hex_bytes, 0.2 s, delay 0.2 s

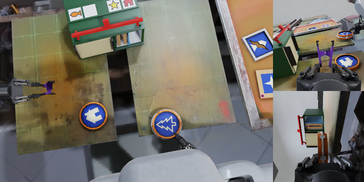R 153 1125 99, -66 0 75, 0 100 0, 27. L -337 1024 257, 91 38 14, 9 17 -98, 30. Camera 1153, 0 97 24, 100 0 0

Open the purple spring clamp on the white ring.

8087F280C800800800FFF800800800800800800FFF
